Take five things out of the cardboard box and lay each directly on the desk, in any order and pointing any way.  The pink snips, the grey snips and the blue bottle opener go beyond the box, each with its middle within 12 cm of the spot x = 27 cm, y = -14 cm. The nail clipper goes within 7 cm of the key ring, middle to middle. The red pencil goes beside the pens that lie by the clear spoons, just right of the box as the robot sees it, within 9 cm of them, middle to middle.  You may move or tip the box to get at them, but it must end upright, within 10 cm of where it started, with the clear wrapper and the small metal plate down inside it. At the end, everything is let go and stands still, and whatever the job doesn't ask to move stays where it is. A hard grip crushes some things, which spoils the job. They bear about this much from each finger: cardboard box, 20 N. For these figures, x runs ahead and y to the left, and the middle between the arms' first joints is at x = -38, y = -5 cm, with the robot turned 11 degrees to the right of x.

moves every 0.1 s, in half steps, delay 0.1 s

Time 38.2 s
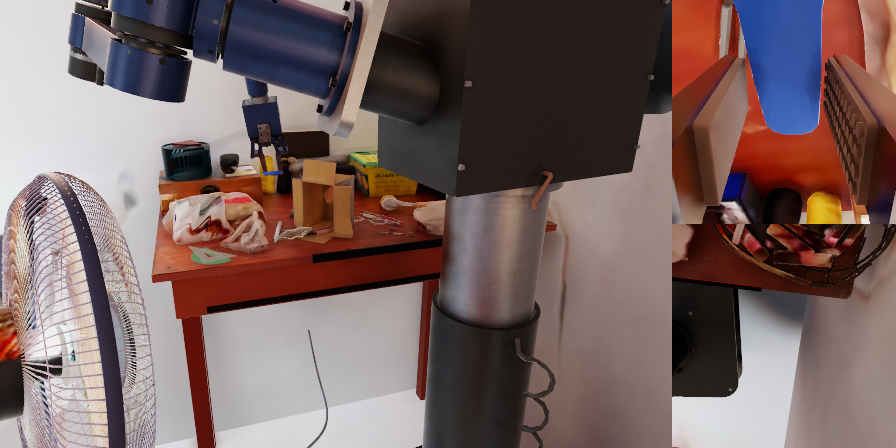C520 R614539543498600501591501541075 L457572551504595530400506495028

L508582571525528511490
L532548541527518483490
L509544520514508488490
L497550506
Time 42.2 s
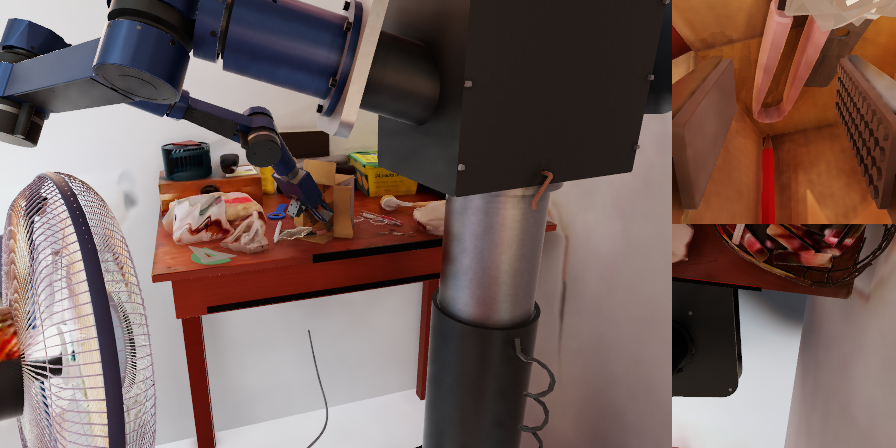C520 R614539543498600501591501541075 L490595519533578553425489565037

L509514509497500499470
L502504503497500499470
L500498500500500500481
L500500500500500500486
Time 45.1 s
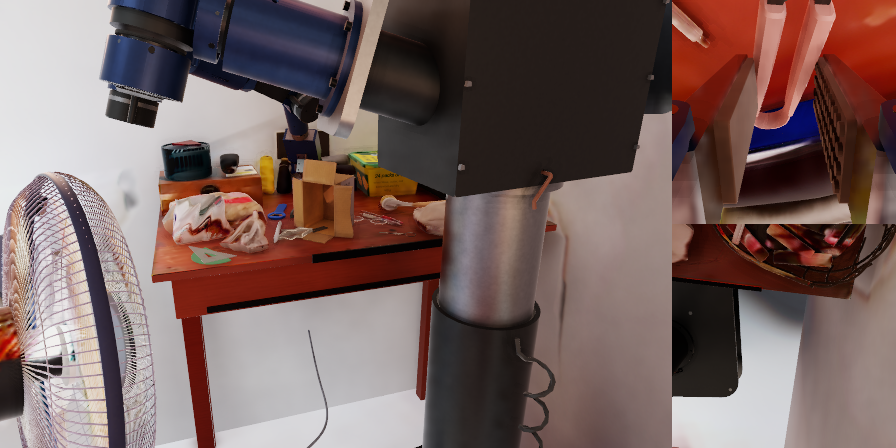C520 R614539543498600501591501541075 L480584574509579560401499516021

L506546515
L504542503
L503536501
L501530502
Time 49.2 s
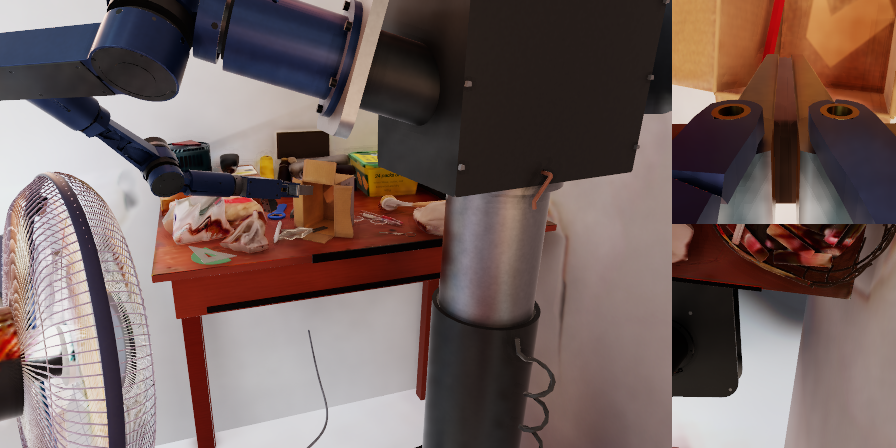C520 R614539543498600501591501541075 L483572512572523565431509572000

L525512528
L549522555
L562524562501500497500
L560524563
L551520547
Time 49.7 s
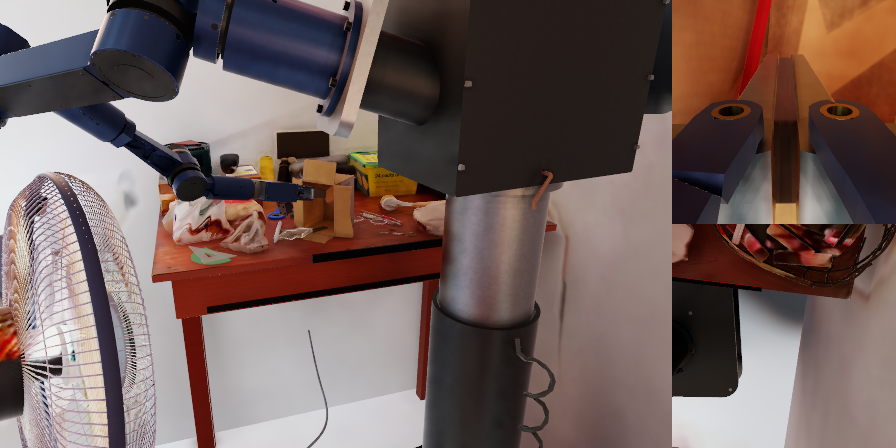C520 R614539543498600501591501541075 L493578525571523566431509571000

L539512533
L531506515
L523504501
L512506489
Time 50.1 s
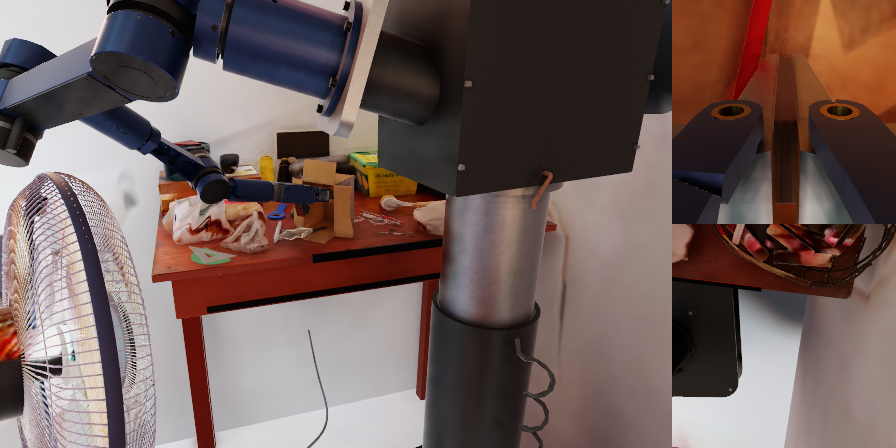C520 R614539543498600501591501541075 L499579529572523566431509572000

L505508481
L495508475
L488508470
L461494455
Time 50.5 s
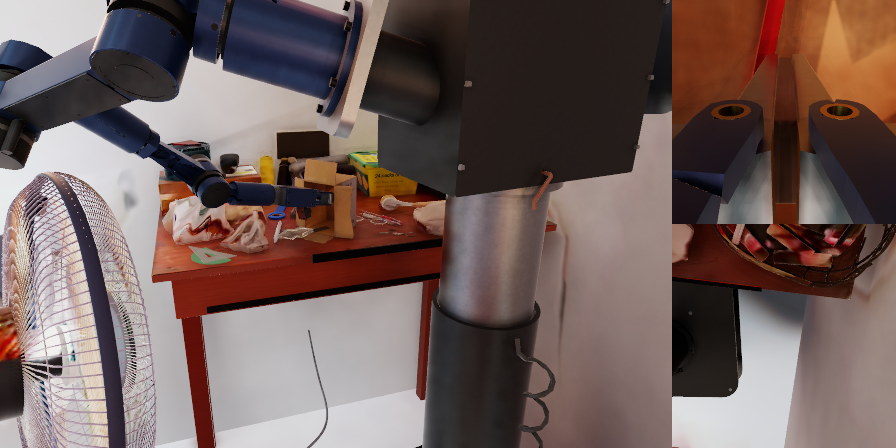C520 R614539543498600501591501541075 L499581525572523566431509572000

L437480444
L425474443
L424472442
L452490463498482501514
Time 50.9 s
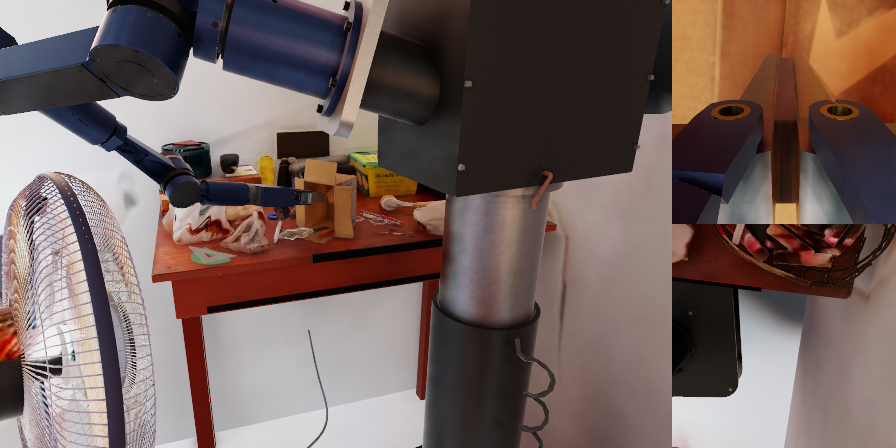C520 R614539543498600501591501541075 L487576513572522566431509572000

L488506482496466500513
L496510481488466500524
L491512480483468503515
L488506482480474505522
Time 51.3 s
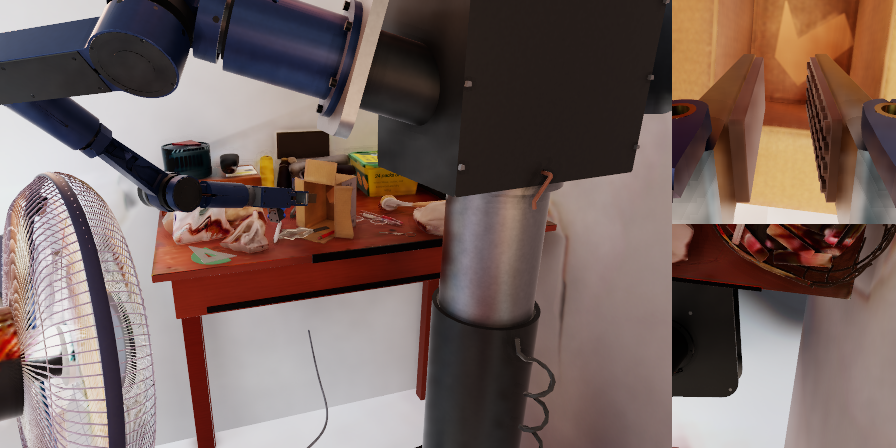C520 R614539543498600501591501541075 L482576508553528580415510552022

L488506479478478506515
L492502482479482507522
L495502480476484506516
L496498481476488506523
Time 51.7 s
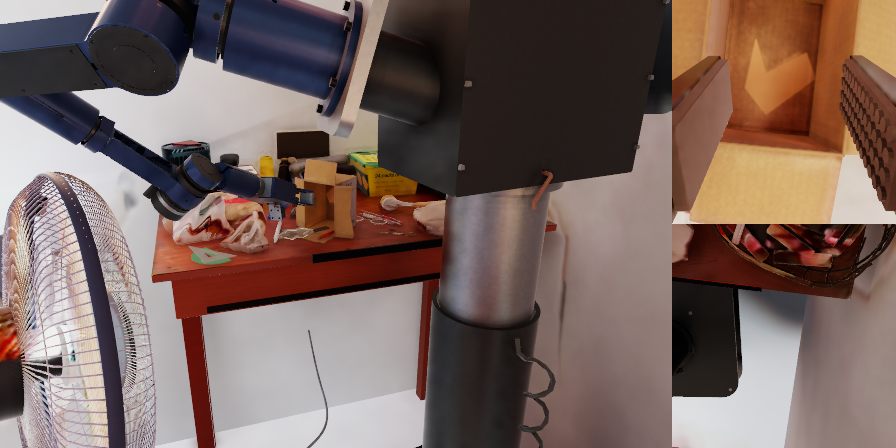C520 R614539543498600501591501541075 L480577505541543581409511540043

L497496483476492506516
L496498484476494506522
L497502483474496507515
L496506481475498512510
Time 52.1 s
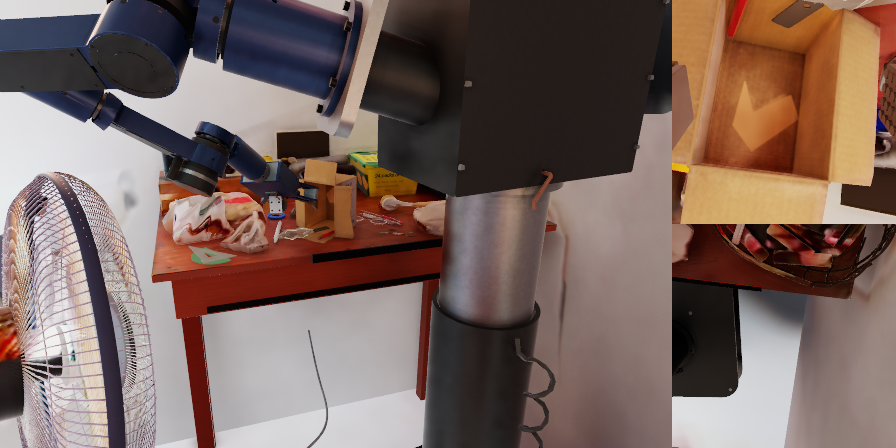C520 R614539543498600501591501541075 L479578501533560573406512532068

L497508479473500513500
L496512477471500514500
L496512477469502515500
L497506474467506519500
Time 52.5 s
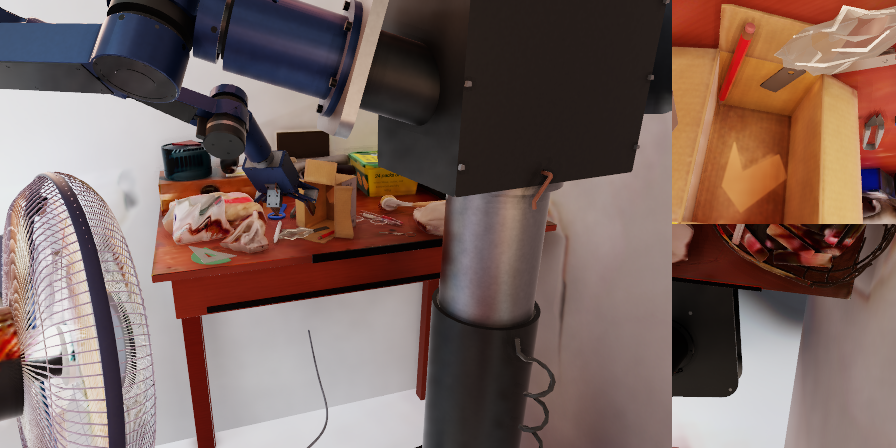C520 R614539543498600501591501541075 L476582494523580555405507530073

L495498475466508521500
L498486480470506519500
L501478486475504516500
L503486494489502509500
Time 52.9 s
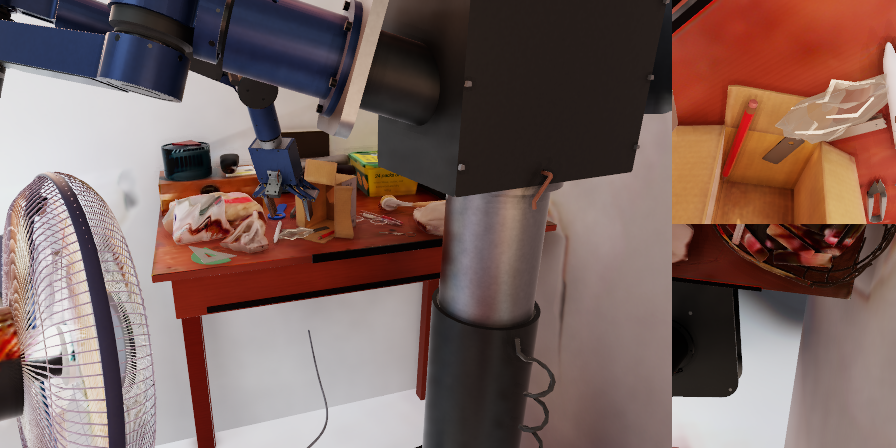C520 R614539543498600501591501541075 L475581489512594533405500532073

L504494503
hold
hold
hold
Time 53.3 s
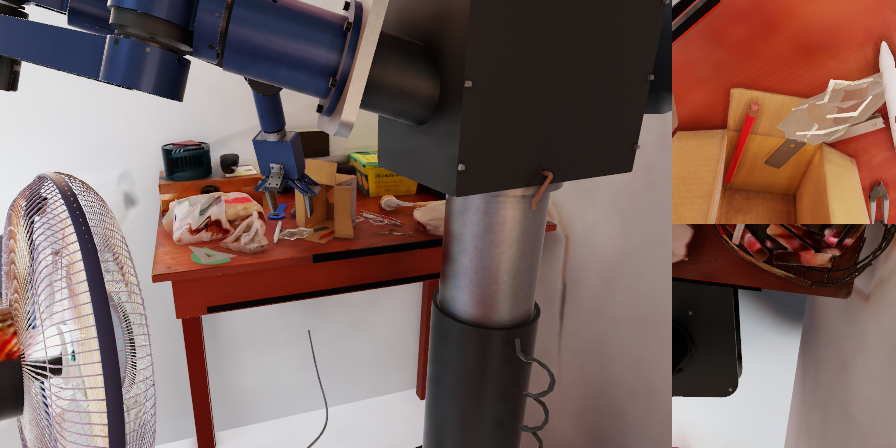C520 R614539543498600501591501541075 L475579489511594533406499533073

L528514537498520501460
L553526574497538499460
L558528587499540498460
L560530588500540500476
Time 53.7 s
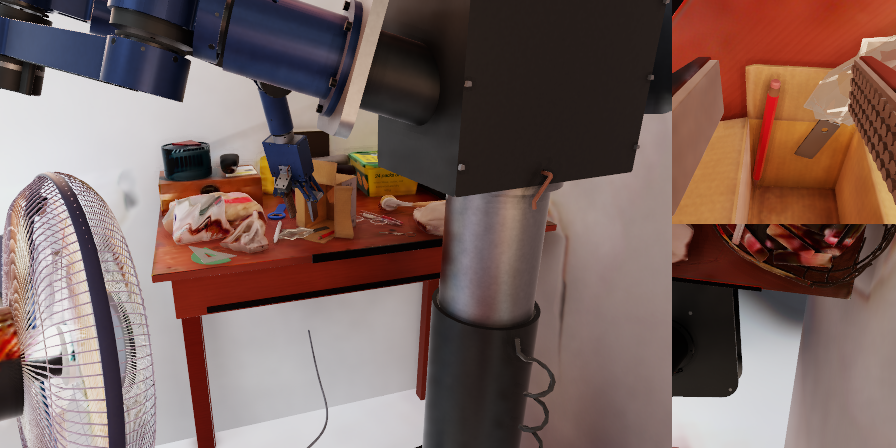C520 R614539543498600501591501541075 L483584501518594528416500554029

L540540555500522500493
L521548521
L509530504
L502506499
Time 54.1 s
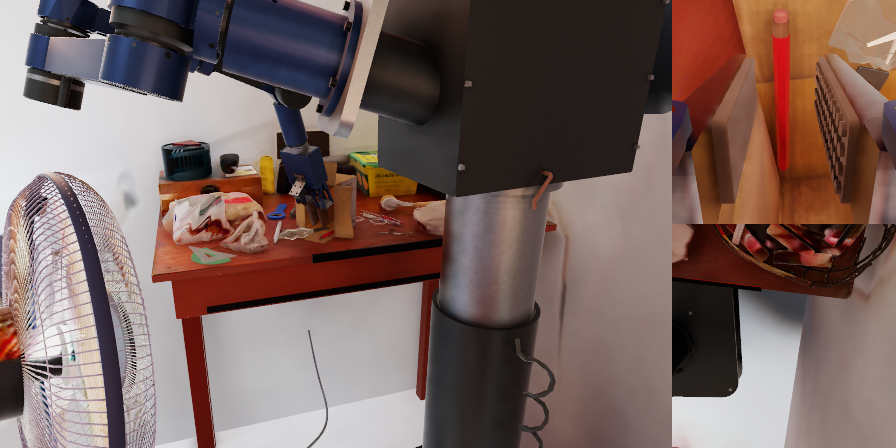C520 R614539543498600501591501541075 L489591509521594527422500562022

hold
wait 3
L506518506
L510538513
L510538510
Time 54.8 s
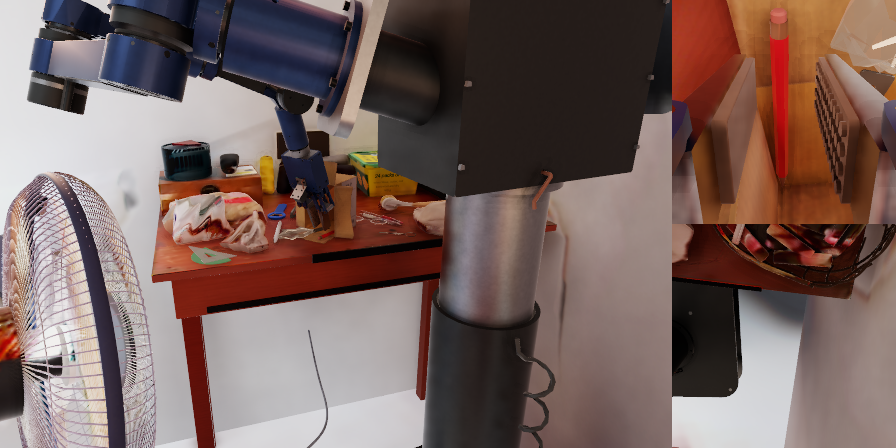C520 R614539543498600501591501541075 L490595511521594527421500562022

L507530505
L504516503498498501478
L500504500498498501478
L500502500500500500488
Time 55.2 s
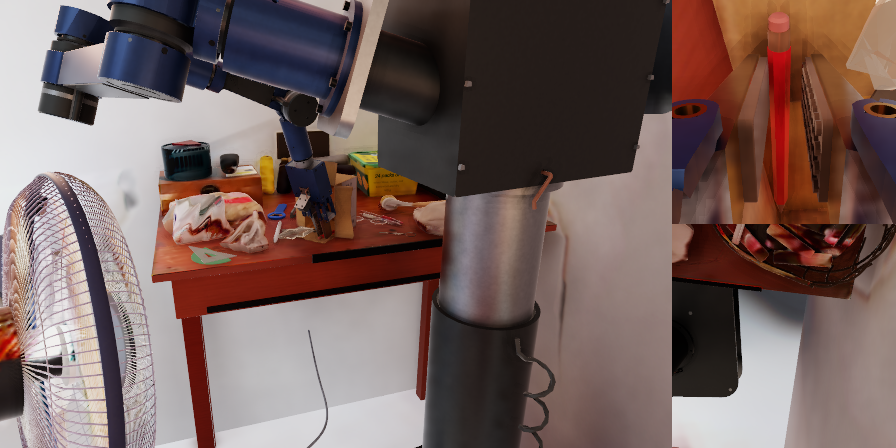C520 R614539543498600501591501541075 L491598512521594527421500562009

L500500500500500500494
L500500500500500500494
L500500500500500500494
hold
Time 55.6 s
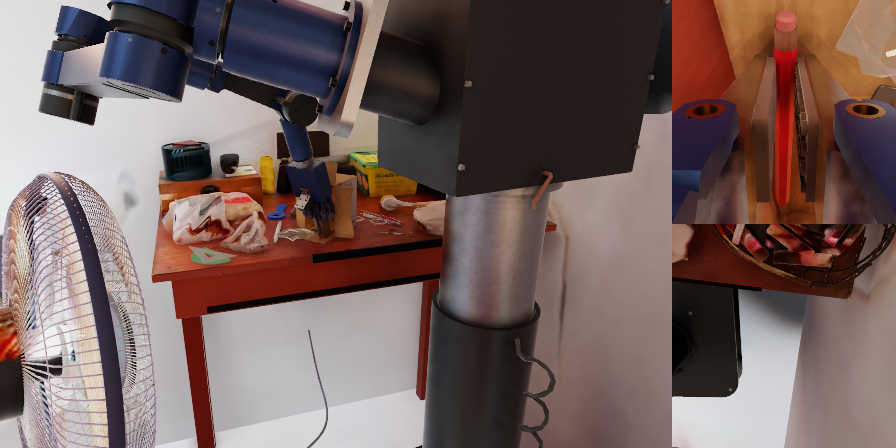C520 R614539543498600501591501541075 L491599512521594527421500561006

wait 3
L493484495
L483466491
L465458467
L451460441
L443462431
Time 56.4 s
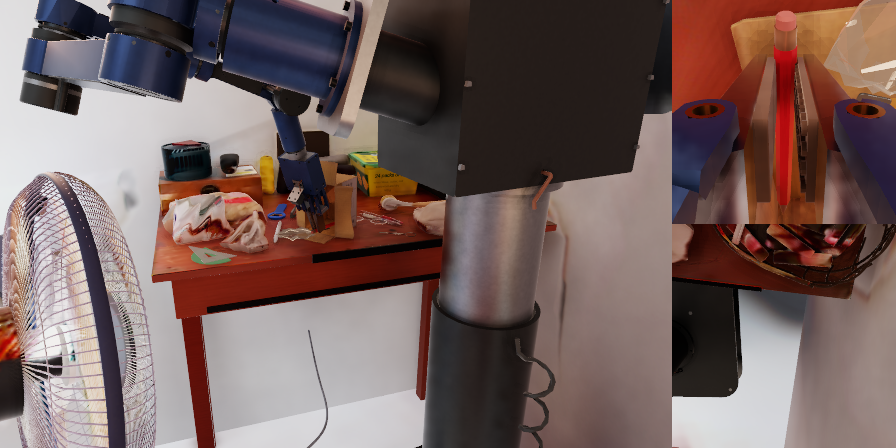C520 R614539543498600501591501541075 L486592506521594526421500562006

L443462431
L426442470495474482494
L412420503489450465494
L436394541495448459494
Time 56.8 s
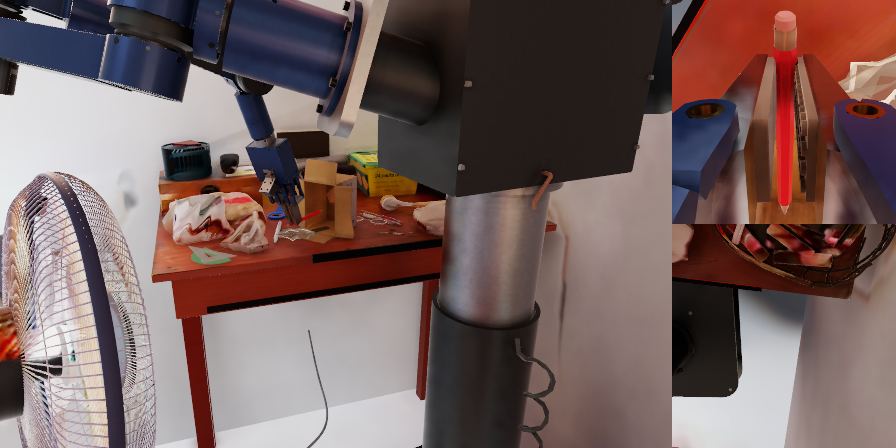C520 R614539543498600501591501541075 L470580496528592526412514546006

L467380564502454458494
L507388583505466463494
L539396598505478468494
L568428597502488478494
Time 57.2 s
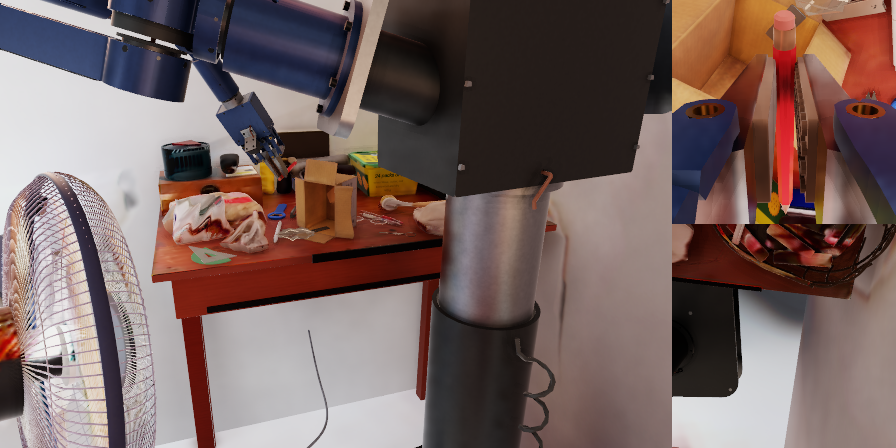C520 R614539543498600501591501541075 L470559510544582536410537524006

L591450598498492488494
L611484587491492496494
L625512579488492502494
L627544564486488508494
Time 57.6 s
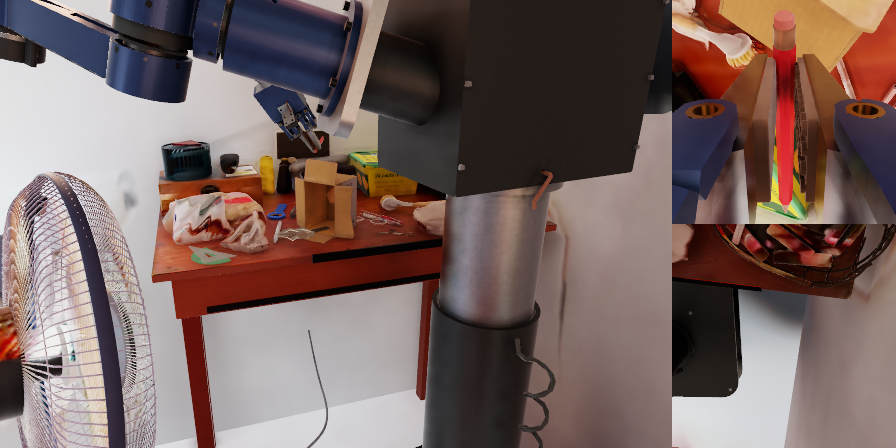C520 R614539543498600501591501541075 L489551530547580537412545514006

L626560553484482512494
L623580539484472513494
L617592533485462515494
L604600522489452513494
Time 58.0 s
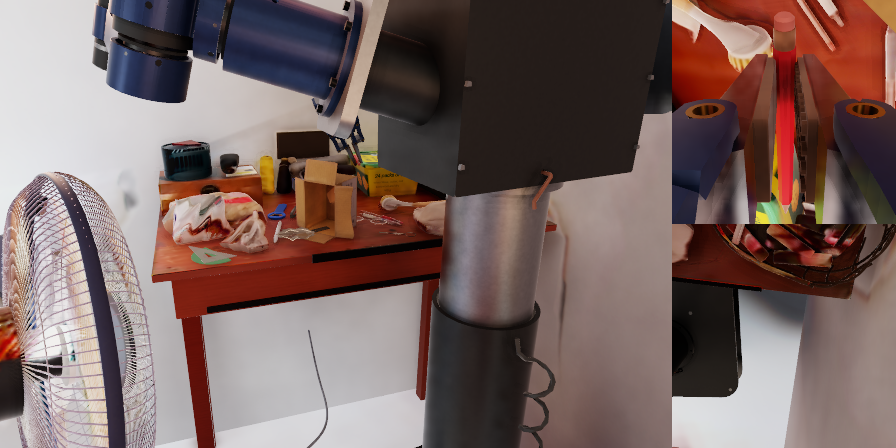C520 R614539543498600501591501541075 L517567543530589535408537485006

L591602515494442510494
L570590507499438507494
L557574503506436503494
L540554498509448500494
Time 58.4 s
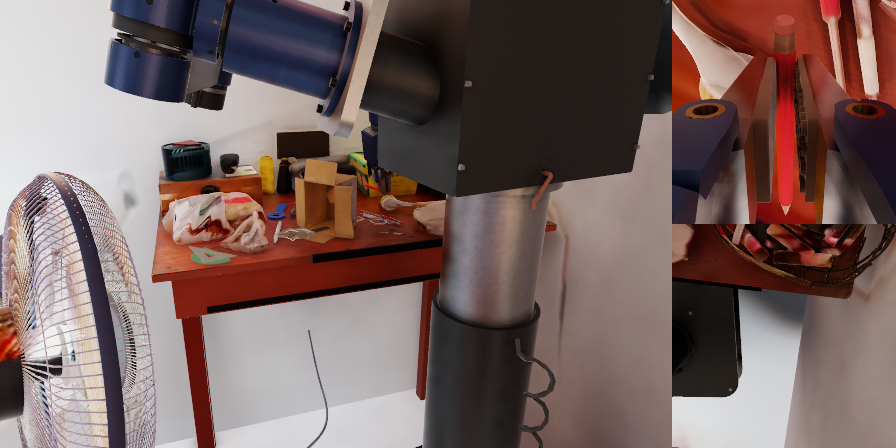C520 R614539543498600501591501541075 L530583547509590543422533447006

L525536495508462498494
L511518499504480500494
L505506497
hold
